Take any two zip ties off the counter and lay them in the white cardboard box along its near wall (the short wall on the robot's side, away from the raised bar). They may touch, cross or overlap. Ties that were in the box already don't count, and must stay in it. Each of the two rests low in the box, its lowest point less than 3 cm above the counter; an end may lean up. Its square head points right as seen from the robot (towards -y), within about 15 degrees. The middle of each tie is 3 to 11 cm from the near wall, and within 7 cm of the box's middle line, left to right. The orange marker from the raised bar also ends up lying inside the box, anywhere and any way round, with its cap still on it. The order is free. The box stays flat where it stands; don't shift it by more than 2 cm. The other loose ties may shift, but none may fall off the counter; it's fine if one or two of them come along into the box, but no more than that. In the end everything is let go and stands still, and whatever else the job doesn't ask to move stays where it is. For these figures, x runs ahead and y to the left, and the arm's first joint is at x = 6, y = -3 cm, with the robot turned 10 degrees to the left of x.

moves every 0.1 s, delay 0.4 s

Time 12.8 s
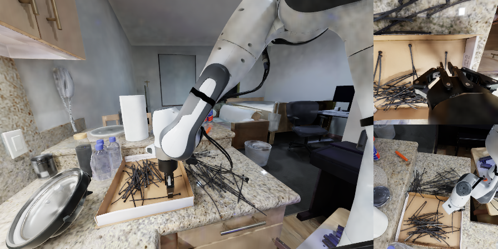C514 R484602357500600499521499402020e565459319

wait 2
R501486500
R501473500
R504454500500506499500
R509439498499513499500
R529438501498526499500
R547443504498537499500
R568463508498545499500
R583481510498548500500
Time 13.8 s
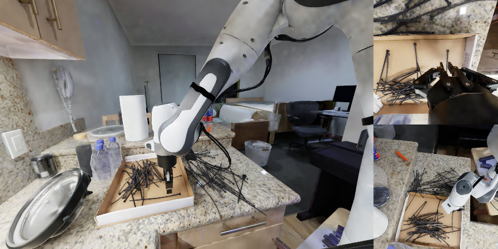C514 R483594360500600501517501401020e568456316

R590493510498550500500
R591498509498550500500
R587498509499551501500
R584498509499551502500
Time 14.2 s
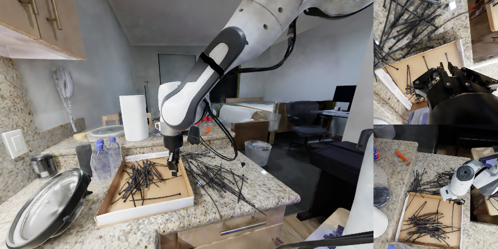C514 R495580365500600501477501403020e577450307

R581500509500551502500
R580503509500550502500
R574512508500549502500
R569520507500547503500
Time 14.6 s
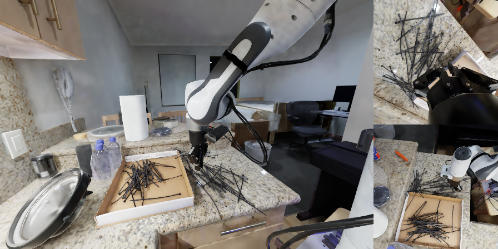C514 R524580372502600500428501431020e587447299

R557525504500541503500
R547528502500536502500
R533524499499526502500
R523521498499519502500
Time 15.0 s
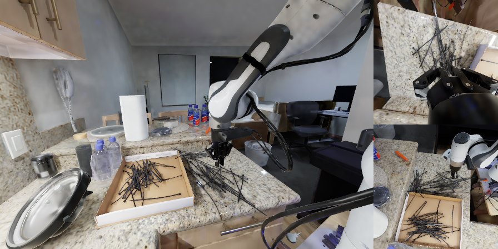C514 R544582377501600500405501468020e592446296

R513515497499511501500
R507510496499506501500
R504506496499504501500
R503504496
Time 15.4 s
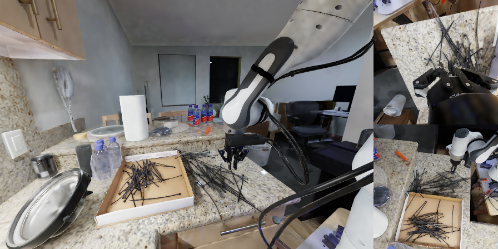C514 R556588379500600500400500497020e592446298

R503504496
R503504496
R502504496
R501503496
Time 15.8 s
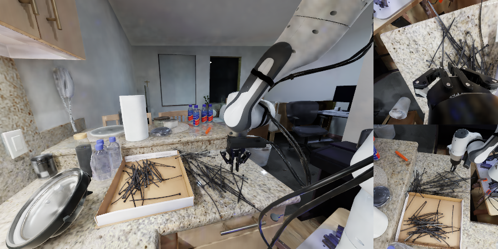C514 R557590379500600500400500502020e592447299

R500501497
R499500498
hold
hold
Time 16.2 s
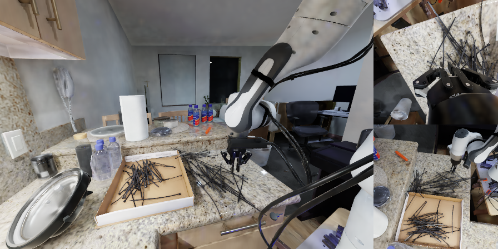C514 R558591378500600499400500504020e592447299

hold
hold
hold
hold
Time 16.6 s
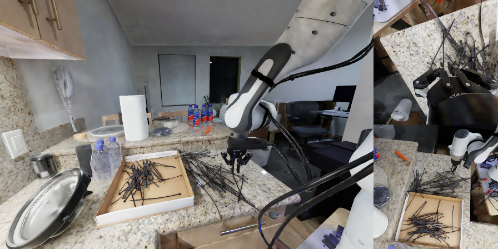C514 R558591378500600499400500504020e592447299

hold
hold
hold
R500502501
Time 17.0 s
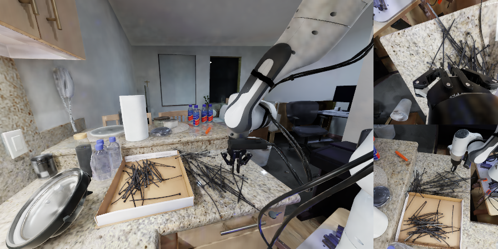C514 R558591378500600499400500503020e592447299

R501505502
R501506502
R501509503
R501511503
R501511503
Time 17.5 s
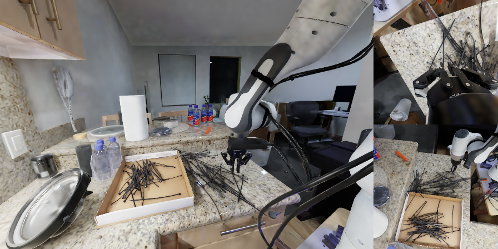C514 R558591378499600500400499503020e592447300

R501512503
R501513503
R500512503
R500512503
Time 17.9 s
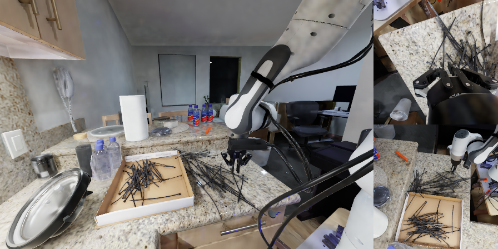C514 R558592379499600500400499503020e591447301

R500513503
R501512503
R501512503
R501513503
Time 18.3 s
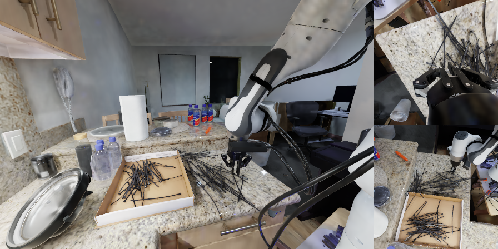C514 R558595379499600500400499504020e591447303

R501511503
R501512503
R501513503
R501512503
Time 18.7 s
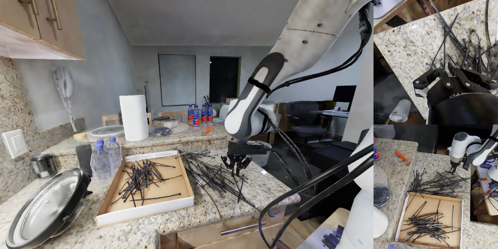C514 R558597379499600500400499504020e590448306

R501511503
R501511503
R501510503
R501510503
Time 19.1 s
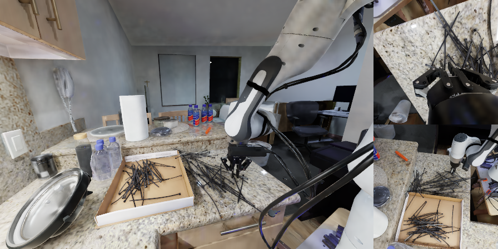C514 R558599379498600500400498504020e589448308

R501510503
R501511503
R501511503
R501511503
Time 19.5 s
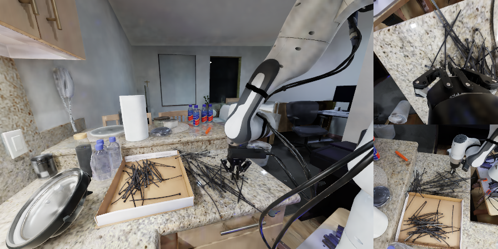C514 R558601379498600500400498504020e589449310

R501511503
R502511504
R500500500500500500500
hold
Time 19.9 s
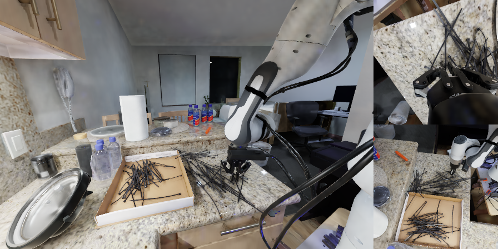C514 R558603379498600499400498504020e588449311

hold
hold
R500500500500500500479
R500500500500500500479
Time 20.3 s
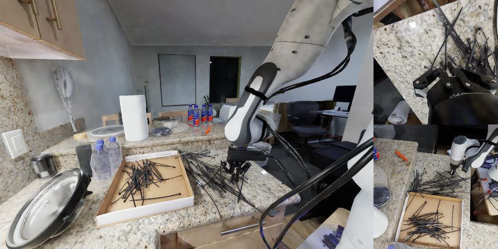C514 R558603379498600500400498504020e588449311

R500500499500500500482
R500500499500500500491
hold
hold
hold
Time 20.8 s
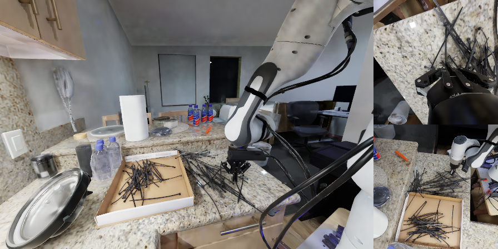C514 R558603379498600500400498504004e588449311

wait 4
R500493500
R500486500
R500474500
R501465498
R501457497
R500453497
R500456497
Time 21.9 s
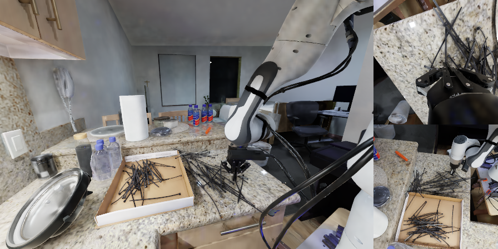C514 R558600379497600500400497504004e589448307

R500460497
R499473498
R499484498
R498493498
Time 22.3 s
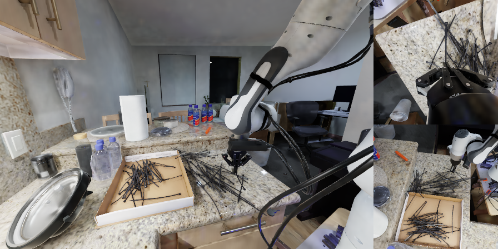C514 R558590379497600501400497504004e592447299

R498497498
R498499498
R498499499
R498498500
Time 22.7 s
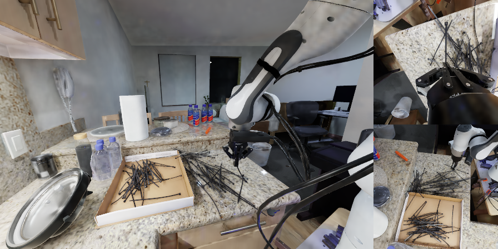C514 R558583379497600502400497504004e594446292

R497498501
R497498502
R498499502
R499500502
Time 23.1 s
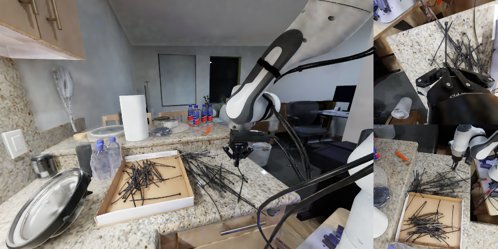C514 R559583378498600500400498504004e594446291

hold
hold
hold
hold
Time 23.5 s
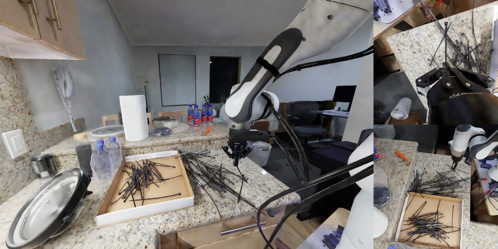C514 R558583378498600500400498504004e594446291

hold
hold
hold
hold
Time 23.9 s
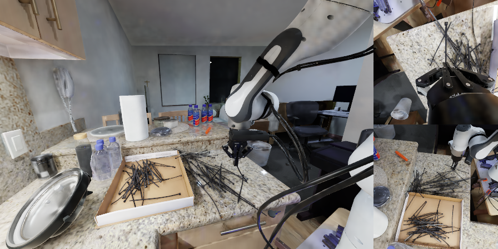C514 R558583379498600500400498504004e595446292

hold
hold
hold
R489497498500493500496
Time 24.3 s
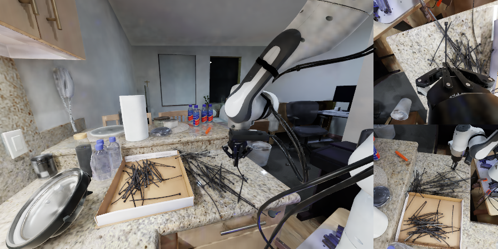C514 R558583379498600500400498504004e594446292

R478495495500487500496
R463493491500477500496
R452492488500471499496
R441493485500464499496
R433495484500460499496
R429498484499457499496
R427500484499455498496
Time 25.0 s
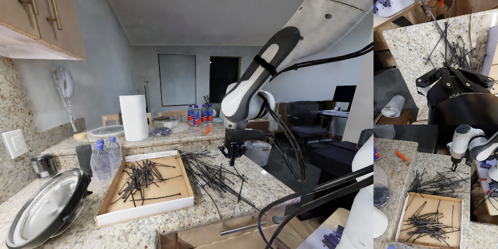C514 R549581377497600500401497486004e594446293

R427502485499454498496
R426503487500454498496
R427504488501453498496
R427504489501453497496
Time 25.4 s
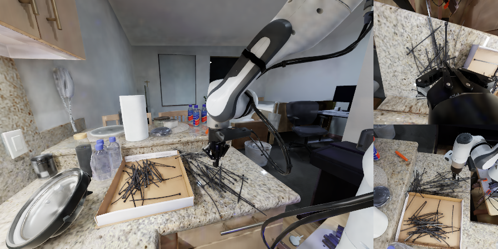C514 R528579371497600499416497446004e590447296

R426503489501453497496
R425503489501453498496
R424503490501453498496
R424503490501453498496
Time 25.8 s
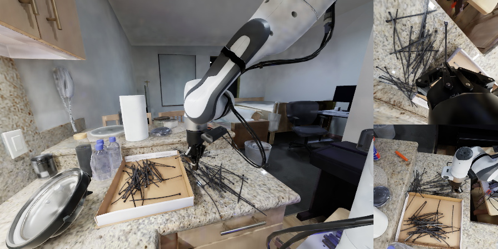C514 R505579366498600499449498414004e582449303

R427513491501457498496
R430522492501461499496
R448538496501474499496
R464548499501485499496
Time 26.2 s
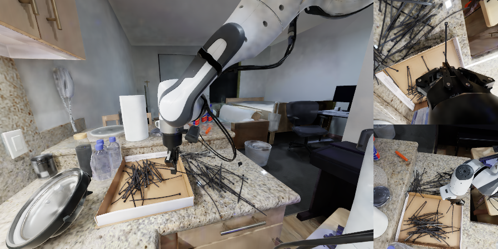C514 R483579361499600499495499400004e572453310

R479549503501492500496
R486544505501496501496
R491531507502498501496
R492521506503499502496
